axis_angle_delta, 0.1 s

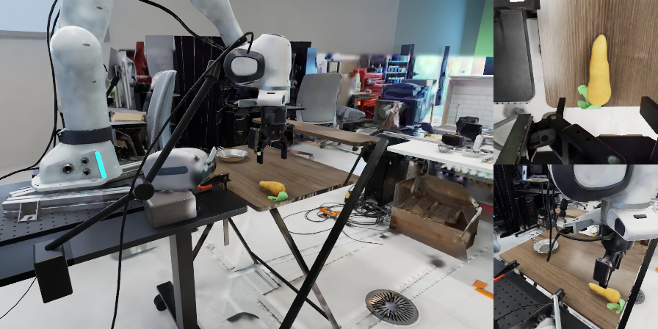R 455 -230 105, 0 1 -100, 100 3 0, 85. Camera -54 -945 370, 49 82 -30, 86 -51 0

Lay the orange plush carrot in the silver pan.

position: 0.6 0.1 -2.8; rotation: -0.97 -0.23 0.10 0.6; gripper: 7.8
